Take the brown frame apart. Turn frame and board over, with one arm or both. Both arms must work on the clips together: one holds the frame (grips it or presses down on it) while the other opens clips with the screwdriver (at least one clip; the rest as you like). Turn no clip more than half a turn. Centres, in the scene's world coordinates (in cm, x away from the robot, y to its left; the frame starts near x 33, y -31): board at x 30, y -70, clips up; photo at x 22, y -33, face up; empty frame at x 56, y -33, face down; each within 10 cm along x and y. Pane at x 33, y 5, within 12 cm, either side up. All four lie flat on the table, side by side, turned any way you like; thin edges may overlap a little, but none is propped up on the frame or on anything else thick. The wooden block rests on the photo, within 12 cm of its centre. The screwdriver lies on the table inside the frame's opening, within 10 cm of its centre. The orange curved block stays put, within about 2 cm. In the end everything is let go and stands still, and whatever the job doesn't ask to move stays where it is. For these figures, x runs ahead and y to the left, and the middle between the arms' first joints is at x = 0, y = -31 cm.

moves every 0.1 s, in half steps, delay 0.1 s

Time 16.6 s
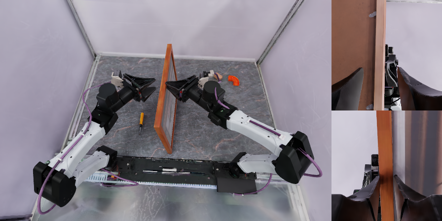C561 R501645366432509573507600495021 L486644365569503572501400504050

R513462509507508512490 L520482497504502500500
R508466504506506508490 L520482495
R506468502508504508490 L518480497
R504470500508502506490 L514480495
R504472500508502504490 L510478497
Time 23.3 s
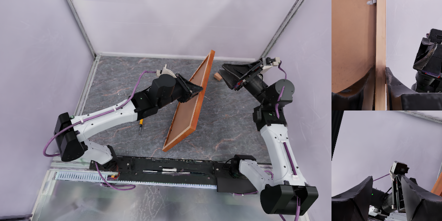C561 R551618363436483575505596527043 L535643356574526562536407497015

R571676540467480448500 L559568545511470551490
R570668536473482448500 L553578545511470553490
R570660528477484449500 L545586545511472555490
R572658524479484451500 L529596544511472557490
R573662520475486453500 L513602547510472562490
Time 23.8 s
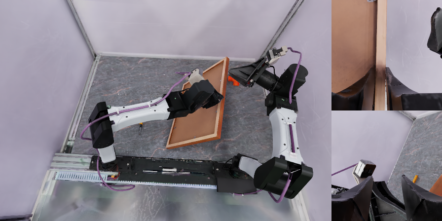C561 R564631371426504568542581541043 L560656353565542564561421490015

R575666514473486456500 L493610549510472562490
R574666506473486456500 L479612549512472563490
R576664499475486453500 L465618546512474563490
R580664493477484451500 L457618547512474565490
R579664487479482449500 L451618547514476563490
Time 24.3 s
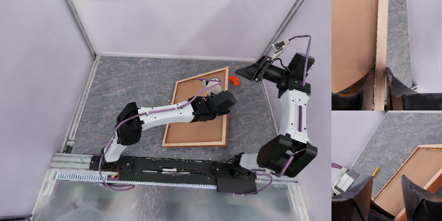C561 R575639378427518566561559553043 L567675354550556566580441489015

R579664481479482447500 L447616547516478561490
R577662473477484447500 L445612545518480559490
R568658464475484451500 L446604541519482557490
R562652456473484456500 L452596543521482553490
R560644456473484458500 L454592543521484551490
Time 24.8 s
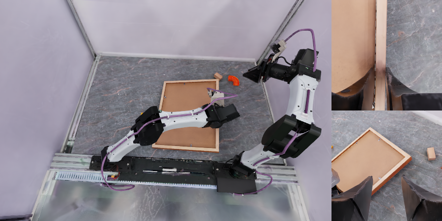C561 R590651386433535566573519565043 L566703355528568567595472489015

R560644456473484458500 L457566545523484543490
R559644454472486460500 L457544547522484535490
R522644459465484476500 L457524547522484529490
R486642463458482495500 L463512548522484525490
R458644468452480507500 L465498548521484521490
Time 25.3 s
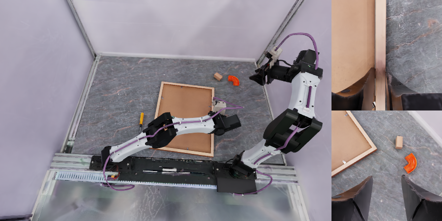C561 R602660391443547567568482571043 L565720354514571569599493487015

R438646472449478515500 L461498544521484519490
R430648472447476517500 L456496541519486517528
R432650468445478517500 L456498541517486515528
R434648466445478517500 L452462541515486515526
R434642466447478515500 L448426539513486515500
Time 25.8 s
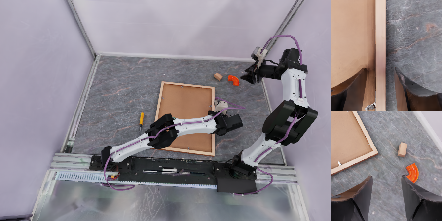C561 R593670399434549558556481580043 L565720355512570571599495488042

R434636466447478515500 L440394536507488514500
R436630466449478515500 L434378532503490512500
R436626464449478515500 L388410531491490517500
R438628462449478513500 L352424531479490513500
R435628460449476513500 L327434528471492510500
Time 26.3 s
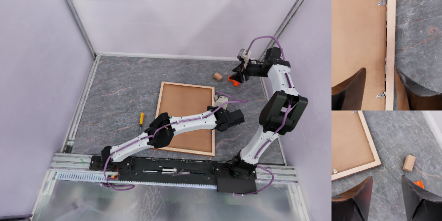C561 R583680407428550548545481587043 L555712356504575566599504490042

R435628458449476513500 L337434530468492498500
R435626454447476513500 L351452527468496494500
R435626452447476513500 L355476517466500498500
R437626450447474513495 L352490509464504502500
R437626446445474513495 L352490507462506502500
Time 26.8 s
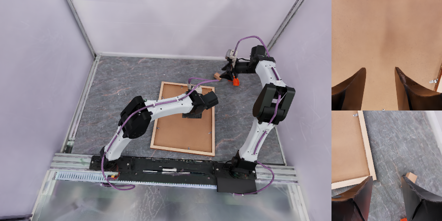C561 R574687416423550540533478592042 L528706359501588548600502496042

R438628440441474514500 L350486505462506502500
R438630436439474512500 L348484505462506500500
R438630432436474510500 L344486499462506502500
R440630429436474510500 L339490494460508504500
R441630425434474508500 L337494488458510506500
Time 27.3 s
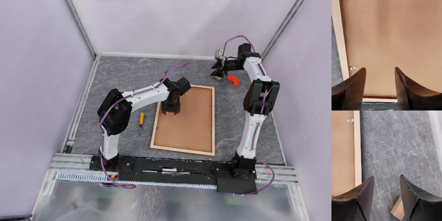C561 R563695426418549530519474595039 L502706362502597525600499498042

R445630423432474508500 L335496482456510509500
R462618408430482508500 L344512477462512508500
R480606393428488508500 L356526475468512508500
R495592378426494506500 L380546471478514505500
R501580386432496506500 L400558476488512505500
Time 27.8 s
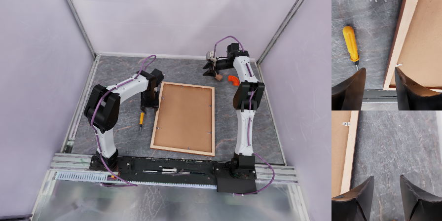C561 R555703431416550520508474596039 L476710364500600503600500499042

R502578392434496506500 L435540484496512502500
R502578394434496506500 L462514494502510500500
R502576396436498506500 L480494503506508500500
R504570404438500504500 L482490499504504502500
R503548414446500503500 L477488491
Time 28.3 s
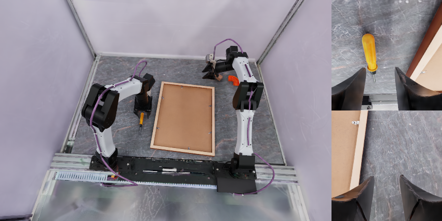C561 R554710425415550513506484599039 L469718363501600499600499495042

R502518432458500503500 L475488489
R503500442466500502500 L477490489
R501492452472502502500 L481492491
R502490460476502501500 L485498491
R500490466480502501500 L490502493
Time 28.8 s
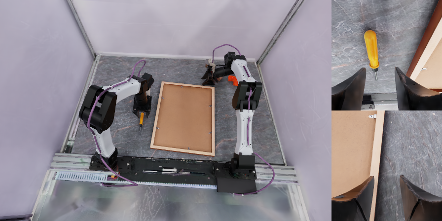C561 R555714420414551508506495600039 L467716362501600500600499493042

R498490470482500501500 L492502494
R499490476486500501500 L496502498
R499490484492500500500
R500492494
R500492500
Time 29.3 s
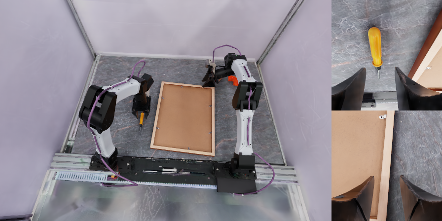C561 R555713417414551504506503600039 L466716361499600499600501493042

R500492502
R500492504
R500494504
R500494504
R500494504
R500494504
R500494504
R500494504
R500494504
R500494504
R500494504 L500506502
R500494504 L496512502
R500494504 L496514504
R500494504 L494516504500498500500
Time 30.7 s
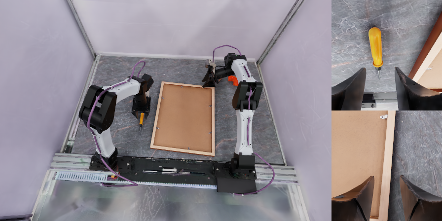C561 R555713416414551503506504600039 L466717361499600499600501494042

R500496502 L496518508
L496520506500498500500
L496522506
L496526504
R500504498 L496524504498498500500
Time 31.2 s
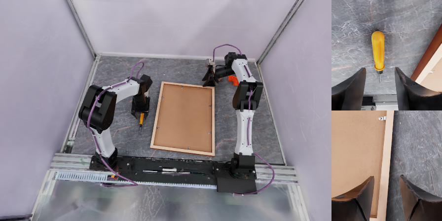C561 R555712417414551504506502600039 L465718361500600500600500495042

R500504498 L496528504
R500504498 L498530504
R500504498 L498528502
R500504498 L500528502
R500504498 L500528502
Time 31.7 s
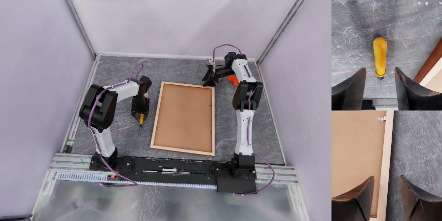C561 R555712417414551504506502600039 L464721361500600500600500496042

R500504498 L500526502
R500504498 L500528500
R500504498 L500528502
R500504498 L500526502
R500504498 L500528502
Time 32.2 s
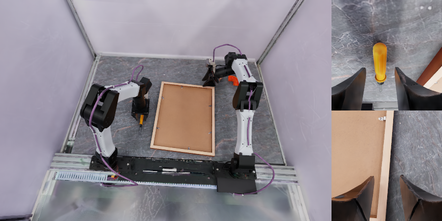C561 R555712417414551504506502600039 L464724361500600500600500496042

R500504498 L500530500
R500504498 L500526500
R500504498 L500528500
R500504498 L500500500500500500500
R500504498 L500500500
